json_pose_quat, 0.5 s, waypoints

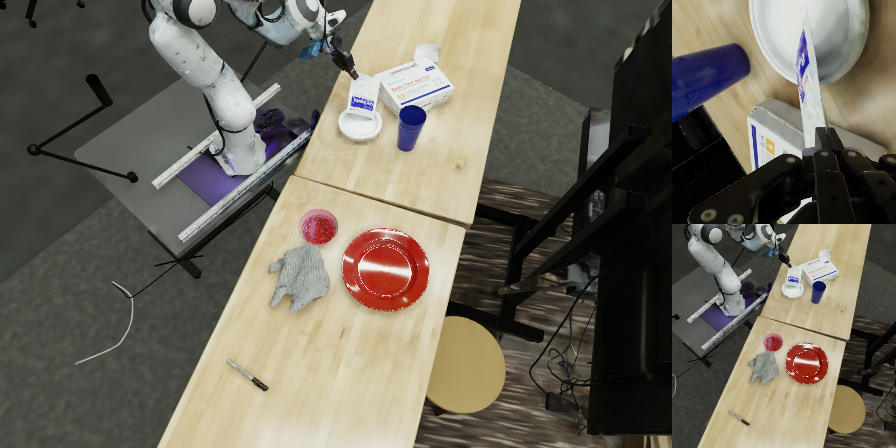R 169 402 125, 71 11 -70, -70 24 -67, 2. Camera 869 -465 1190, -30 34 -89, 74 67 0
{"arm": {"position": [0.169, 0.402, 0.125], "rotation": [0.335, -0.581, 0.714, -0.199], "gripper": 0.002}}

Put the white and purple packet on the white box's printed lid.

{"arm": {"position": [0.164, 0.393, 0.140], "rotation": [0.324, -0.581, 0.718, -0.203], "gripper": 0.000}}
